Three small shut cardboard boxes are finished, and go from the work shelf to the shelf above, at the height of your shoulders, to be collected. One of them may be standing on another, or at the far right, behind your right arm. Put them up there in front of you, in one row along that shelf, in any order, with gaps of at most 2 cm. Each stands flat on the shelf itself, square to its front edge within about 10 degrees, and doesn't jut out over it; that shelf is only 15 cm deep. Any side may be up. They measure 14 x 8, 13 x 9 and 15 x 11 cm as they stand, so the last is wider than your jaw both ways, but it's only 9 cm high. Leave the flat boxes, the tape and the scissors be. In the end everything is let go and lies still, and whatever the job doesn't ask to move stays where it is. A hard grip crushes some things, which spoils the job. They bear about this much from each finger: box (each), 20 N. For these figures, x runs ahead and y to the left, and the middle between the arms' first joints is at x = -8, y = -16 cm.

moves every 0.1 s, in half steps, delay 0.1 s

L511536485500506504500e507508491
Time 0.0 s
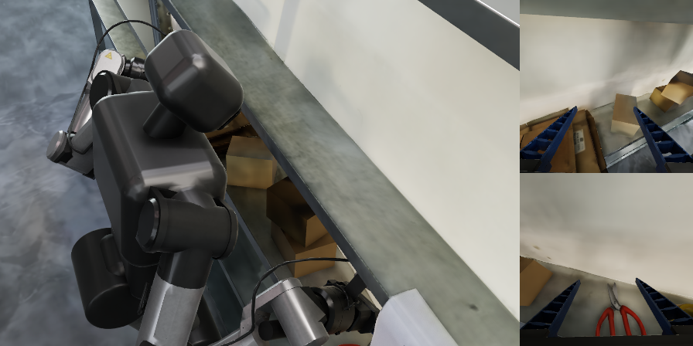C541 R563759439565558550561499421101e461746393 L470731595596528502503497400101e385739539

L533612445503520514500e521524472
L552660400504534518500e534536454
L548628401501532512500e530530461
L525554447498516502500e514514481
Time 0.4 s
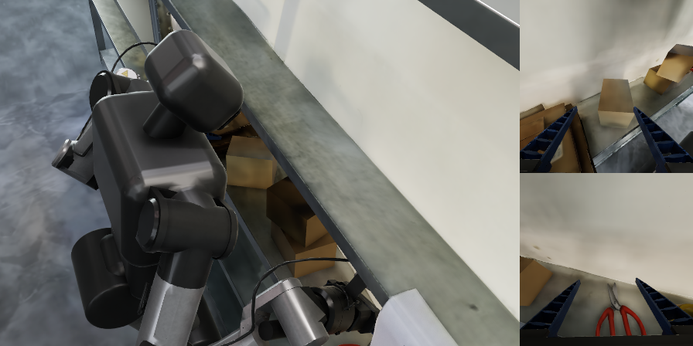C541 R563759439565558550561499421101e461746393 L476753582592537489487501401101e389743534

L507510487
hold
hold
hold
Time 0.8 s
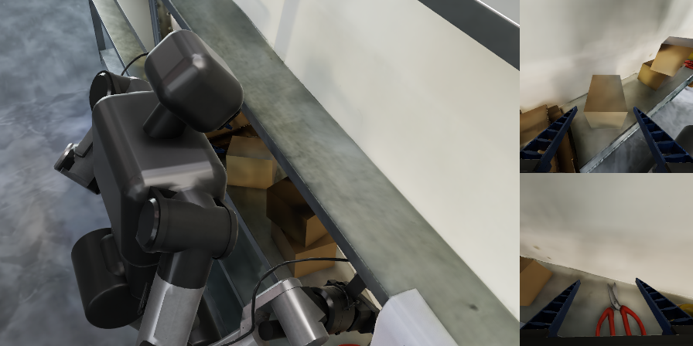C541 R563759439565558550561499421101e461746393 L478757578591537484483500401101e390744532

L510508497
L520516496
L522518496e484488504
L522516496e475480507
L515524492
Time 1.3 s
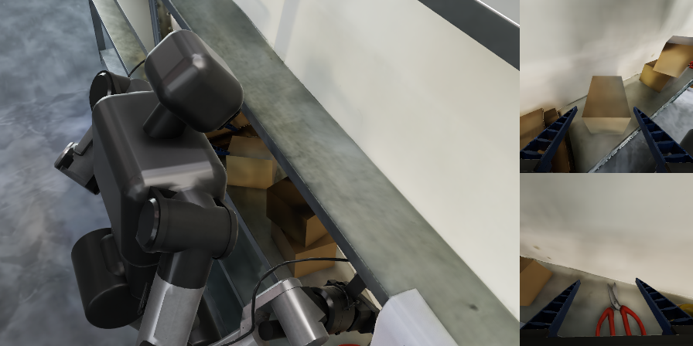C541 R563759439565558550561499421101e461746393 L482760578592536485483500401101e390744533

L516520494500500502500
L518518496e485486508
L518514496e477480514
L512518495
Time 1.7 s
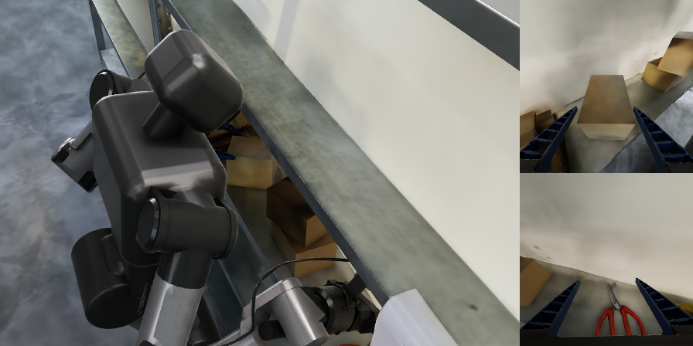C541 R563759439565558550561499421101e461746393 L486763577592537485484501401101e388742534

L510516497
L512512497
L512510497e493492509
L512510497e491490509
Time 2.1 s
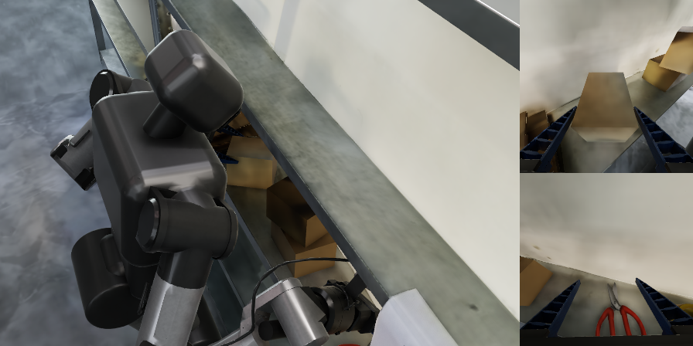C541 R563759439565558550561499421101e461746393 L488766577592537485484500401101e387741535

L506512497
L506510499
L508508499
L508506499
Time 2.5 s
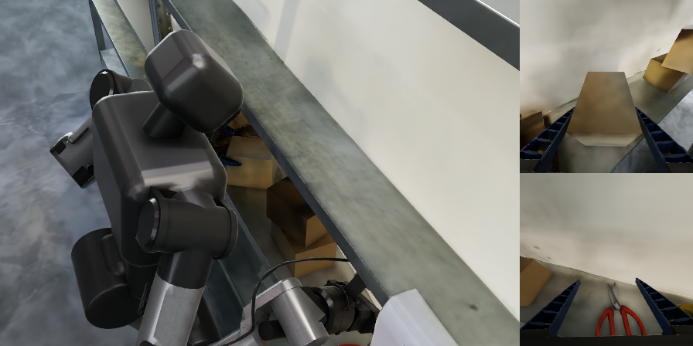C541 R563759439565558550561499421101e461746393 L489768576591538485483500401101e386740536

L506506499
L506506499e493492507
L506506499e493492507
L504508498
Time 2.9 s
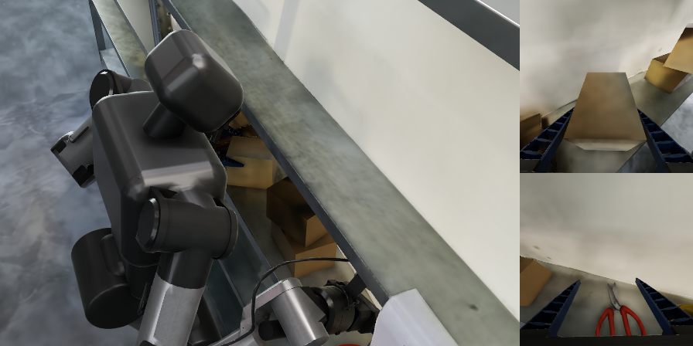C541 R563759439565558550561499421101e461746393 L491769576592537485483500401101e387740537

L504506498
L506506499
L506506499
L506506499
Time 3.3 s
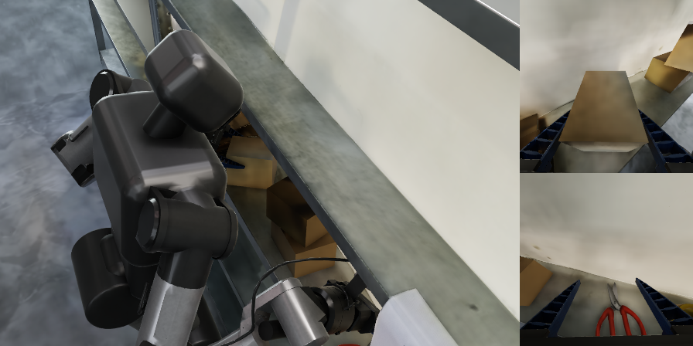C541 R563759439565558550561499421101e461746393 L492770576591538485483500401101e387740538

L506506499
L508506499
L506504499e494494505
L502502500500500500495e492492505
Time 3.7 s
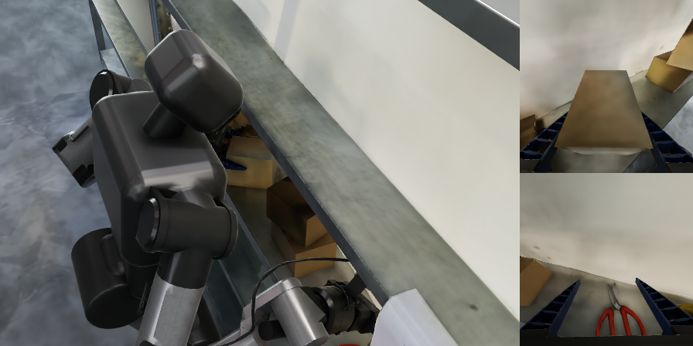C541 R563759439565558550561499421101e461746393 L493771576591537485483500401101e387741538

L498502498500500502495
L498502498500500500491
L498500498500500500491
L498500500500500500491
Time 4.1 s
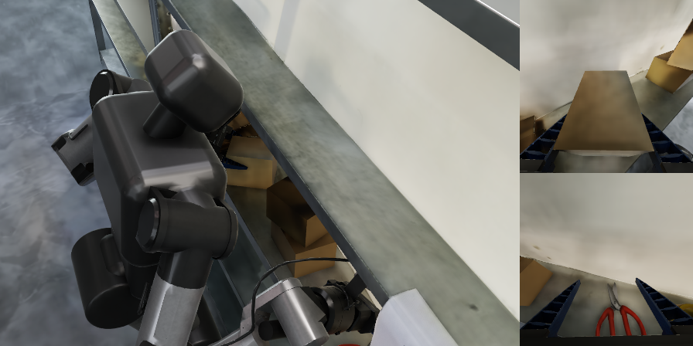C541 R563759439565558550561499421101e461746393 L493771576591537485483500401092e387740539

L500500500500500500491
L500500500500500500491
L500500500500500500491
L500500500500500500491
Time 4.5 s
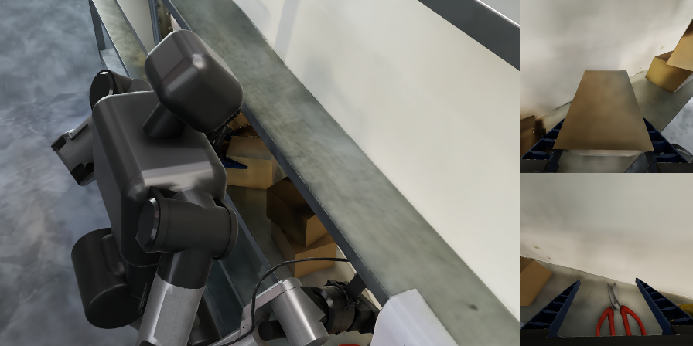C541 R563759439565558550561499421101e461746393 L493771576591537485483500401086e387740538

L500500500500500500491
L500500500500500500495
L500500500500500500495
L500500500500500500495
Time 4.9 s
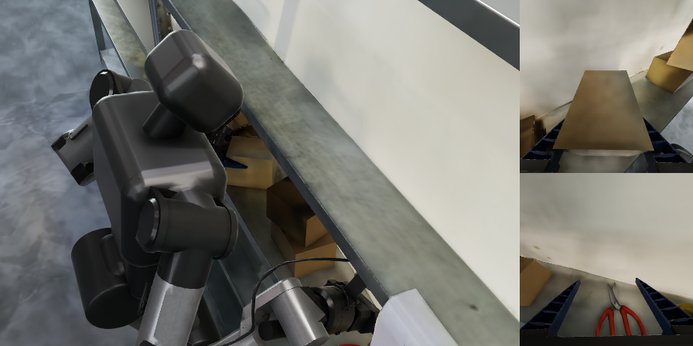C541 R563759439565558550561499421101e461746393 L493771576591537485483500401085e386740538

L500500500500500500506
hold
hold
L490470499
L480442498
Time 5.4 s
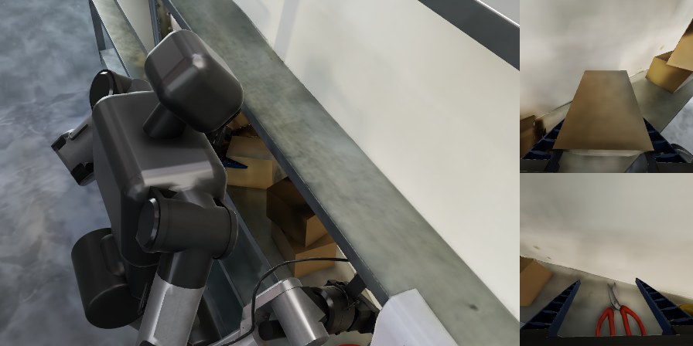C541 R563759439565558550561499421101e461746393 L493770576591537485484500401085e386739538

L454426503500500498500
L430426507498498496500
L417430510495496494500
L414432508497496494500
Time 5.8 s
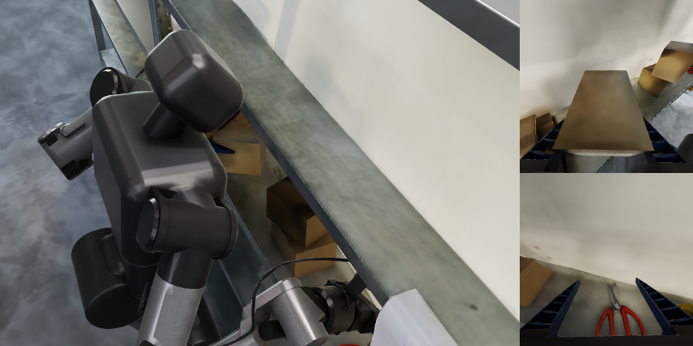C541 R563759439565558550561499421101e461746393 L483756576592535484484498401085e379733536

L414434504498496496500
L416434502498494496500
L418432500498494496500
L419430498500494496500e462434462
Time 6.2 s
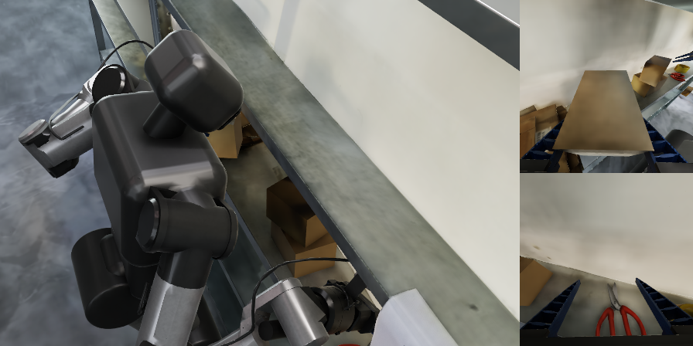C541 R563759439565558550561499421101e461746393 L466742576594531485486495401085e372725529

L423426496500492496500e462424460
L423426492498492498500
L430418487500492498500
L439414488502492498500e482426456
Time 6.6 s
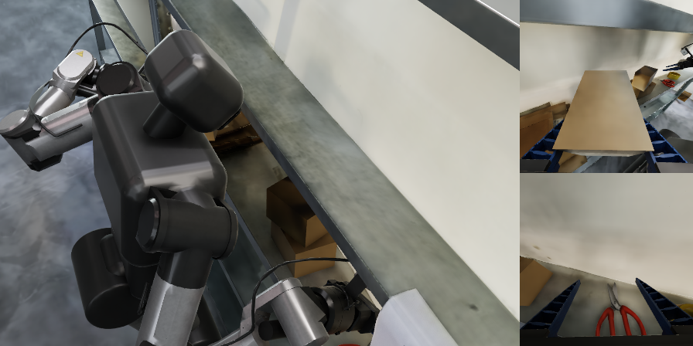C541 R563759439565558550561499421101e461746393 L449723573596527490491495401085e366710520

L452408487502492496500e484420461
L461406488500492498500
L471400487502494496500
L479396486504496496500
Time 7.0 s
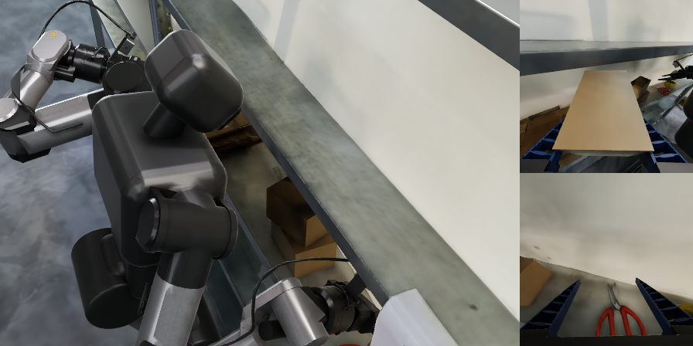C541 R563759439565558550561499421101e461746393 L442706571597523493494495400085e363698514

L488396483504498496500e500436480
L496396480504498496500e500434482
L505400473504504498500
L511402469504510498500
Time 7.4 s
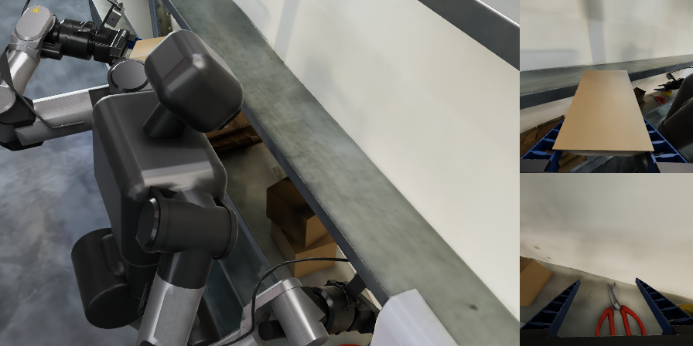C541 R563759439565558550561499421101e461746393 L440684567598519495495497400085e363687511

L531406471506518497500
L548412473506524497500
L566424479506530497500
L575432485506534499500
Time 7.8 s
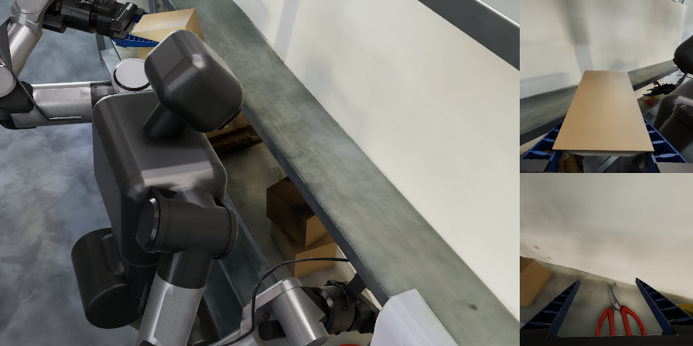C541 R563759439565558550561499421101e461746393 L448665561597517481481500402085e363678518

L547462489504522500500
L514488497502506500500e500498524
hold
hold
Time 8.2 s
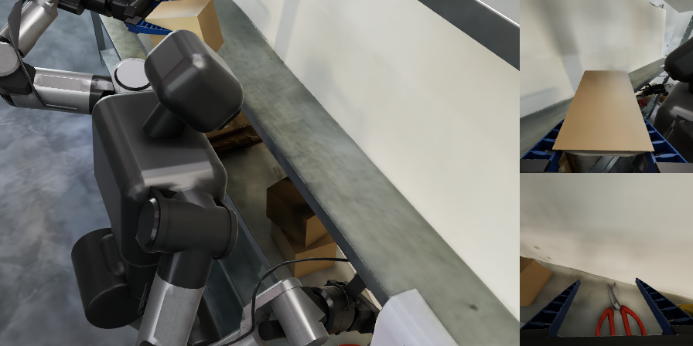C541 R563759439565558550561499421101e461746393 L456659560594518470470501405085e363672530

hold
hold
L502500500e501502506
L510500501500506500500e502500520
L524502502498512502500e504496544
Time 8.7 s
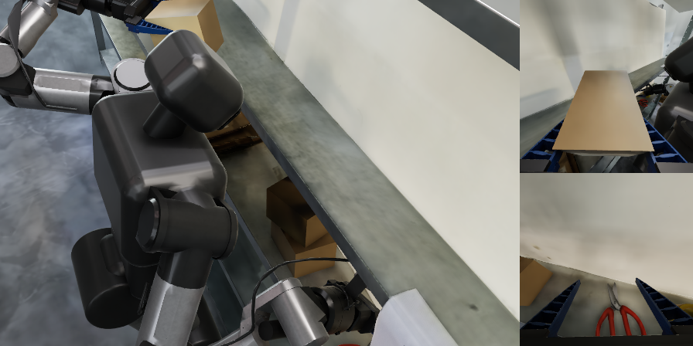C541 R563759439565558550561499421101e461746393 L456659560593517469468502405085e364672533

L537504504498514502500e510494561
L549504503498518502500e515494575
L558504500498522504500e525492590
L570504495499524506500e536490601
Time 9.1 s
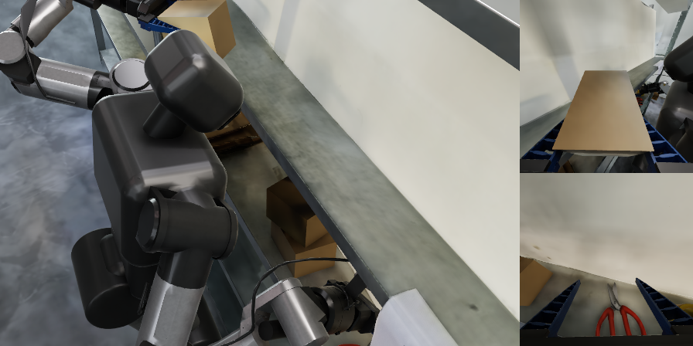C541 R563759439565558550561499421101e461746393 L466660560588519457457500410085e367671547

L579502484501528506500e549488606
L588502471500530504500e563486608
L592504459502532504500e577484605
L593504447505532506500e590482598
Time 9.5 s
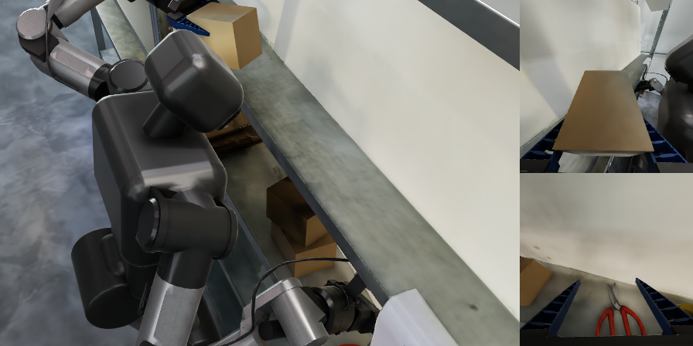C541 R563759439565558550561499421101e461746393 L481660557579522443441498419085e377668565

L592504435505532506500e601478588
L589504421507534505500e610476576
L582506412507532505500e615476563
L573506404508530503500e615476547
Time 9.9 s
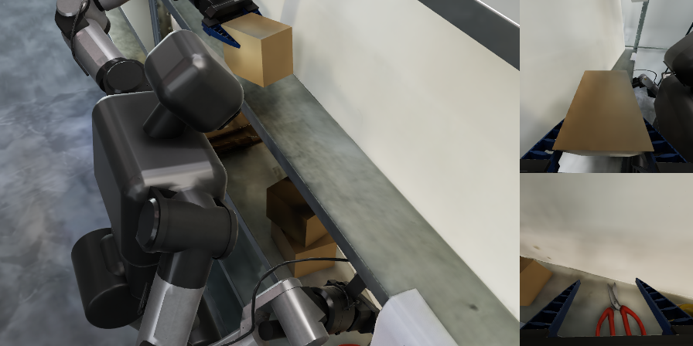C541 R563759439565558550561499421101e461746393 L500661543563528427425498434085e398664582

L563510401508528503500e612476533
L555510402508528503500e608476519
L543512407508524503500e599478510
L532510416506520503500e583482502
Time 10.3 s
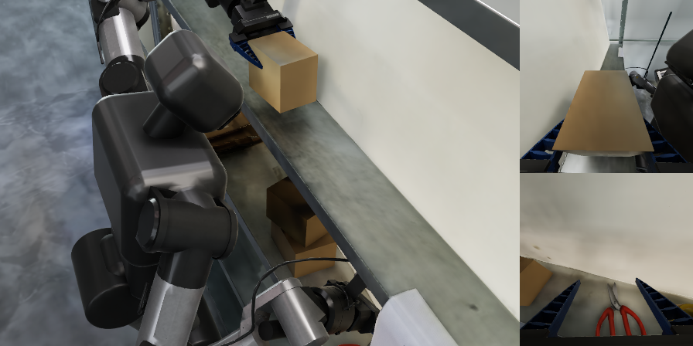C541 R563759439565558550561499421101e461746393 L513663523546534418413500451085e419659589

L521512430504516504500e566486497
L515508448504512502500e548488495
L509506471504506500500e528492495
L505502489e510498499
